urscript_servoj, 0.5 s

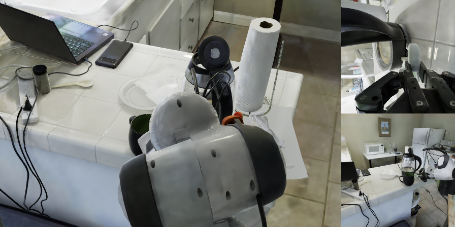R joints -20 -27 23 -165 -122 155 58, 447 -42 67, 76 -45 -48, -42 22 -88, 18. Camera -490 173 967, 76 -13 -64, -17 -99 0
servoj([-0.3499, -0.4780, 0.4081, -2.8728, -2.1262, 2.7067, 1.0186])
rq_move(202)

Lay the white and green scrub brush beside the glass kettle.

servoj([-0.3264, -0.4386, 0.4105, -2.8552, -2.1721, 2.6828, 1.0808])
rq_move(86)
